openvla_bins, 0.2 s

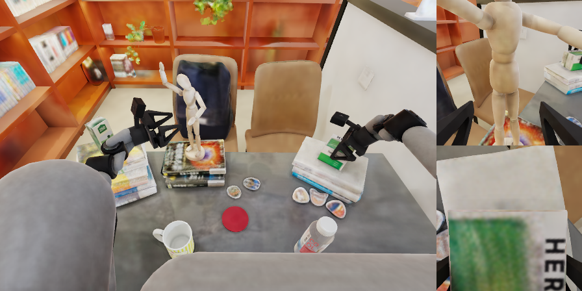R 414 18 745, -31 43 84, 66 -54 52, 74. L -140 -75 675, 84 -39 38, 54 61 -58, 65. Base. Camera 674, 1 -69 -72

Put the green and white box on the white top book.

128 129 130 128 127 128 255 128 128 128 128 128 128 186 128 128 128
